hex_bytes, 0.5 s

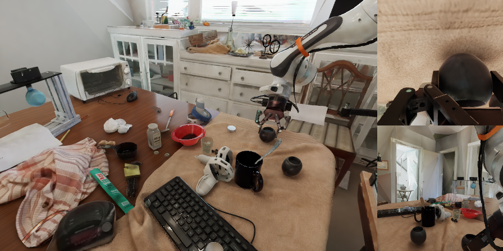R 345 473 718, -31 79 -53, 85 -3 -53, 67. Camera 503, 0 51 86, 100 0 0

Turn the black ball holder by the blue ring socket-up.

8468297F1802806813B11
